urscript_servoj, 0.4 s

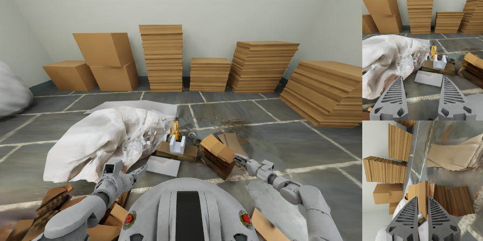R joints -55 -13 39 -68 57 -58 23, 514 -375 252, 83 35 -44, -35 -29 -89, 29. L joints 108 -1 -11 -161 -4 51 -7, 346 272 428, 79 0 -61, 0 -100 -1, 119. Base. Camera 45 25 976, 78 0 -63, 0 -100 0
servoj([-0.9563, -0.2294, 0.6726, -1.1817, 0.9976, -1.0114, 0.3971]) # right
rq_move(193) # right
servoj([1.8853, -0.0133, -0.1880, -2.8091, -0.0699, 0.8856, -0.1262]) # left
rq_move(2) # left
set_base([0.000, 0.000, 0.0000])

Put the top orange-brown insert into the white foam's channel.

servoj([-0.9441, -0.2310, 0.6637, -1.1621, 0.9912, -0.9995, 0.4029]) # right
rq_move(190) # right
rq_move(3) # left
